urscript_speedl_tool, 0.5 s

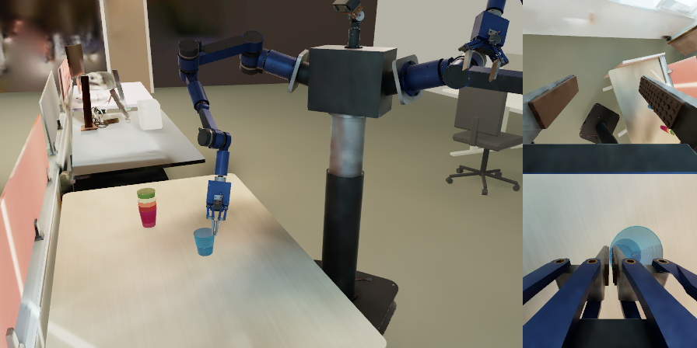R -167 756 1473, -11 93 -35, -99 -13 -4, 3. L 607 180 1301, -30 82 -49, -94 -35 0, 75. Base. Head -47 46. Camera 893, 0 34 94, 100 0 0

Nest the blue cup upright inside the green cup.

speedl(in_tool([-0.045, 0.117, -0.167, -0.16, -0.07, 0.41]), a=5) # right
rq_move(255) # right
speedl(in_tool([0.000, 0.000, 0.000, 0.00, 0.00, 0.00]), a=5) # left
rq_move(0) # left
set_base([0.000, 0.000, 0.000])
set_head([0.00, 0.00])
